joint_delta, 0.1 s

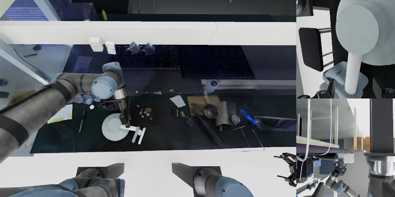R joints -165 -135 -90 -123 118 5, 84 -660 48, 22 96 -19, -97 23 -1, 88. L joints -92 -98 -116 -92 79 -92, 301 114 100, -59 -16 -79, 80 0 -60, 62. Camera 149 13 746, 42 -1 -91, 0 -100 1

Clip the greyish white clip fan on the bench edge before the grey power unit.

L489499436570496494499
